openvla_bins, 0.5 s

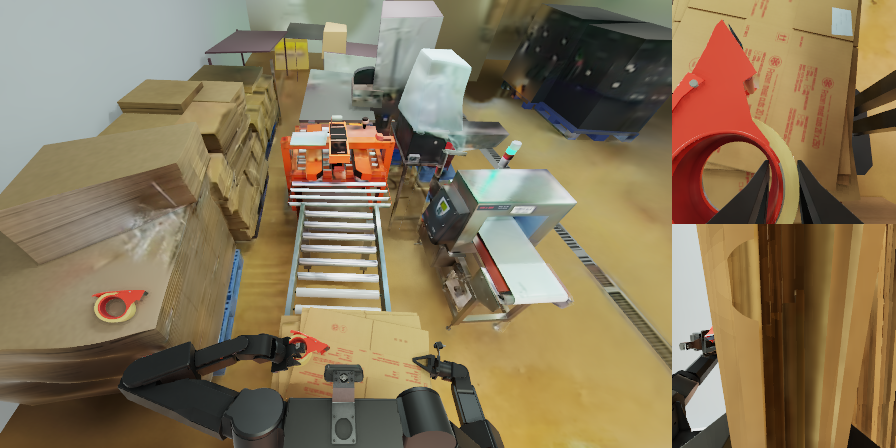R 323 565 1104, -95 -15 27, 10 68 73, 34. L -133 478 944, 58 54 61, 3 74 -68, 21. Camera 2155, 3 -67 -74

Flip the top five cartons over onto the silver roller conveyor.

113 89 127 134 121 148 0 128 128 128 127 129 128 0
